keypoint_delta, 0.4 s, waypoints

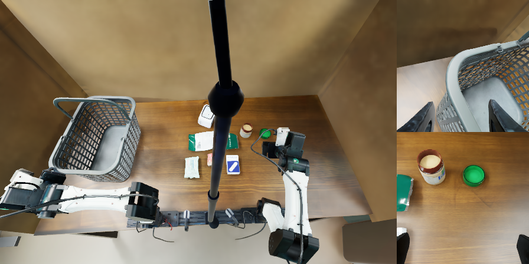R 342 771 405, 7 72 69, 100 -5 -5, 102. L -566 658 228, -58 47 67, 51 -43 75, 45. Camera 993, -2 85 53, 100 2 0

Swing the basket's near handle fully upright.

R500500500495500500504499499 L502530497527483516518482537
